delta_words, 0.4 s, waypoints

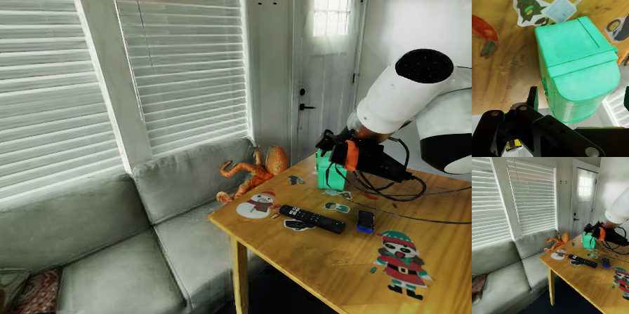R 266 278 595, -3 73 68, -91 -30 28, 87. Camera 374, -3 38 92, 100 9 0

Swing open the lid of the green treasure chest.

R left 2 down 11 away 13 tipaway 0
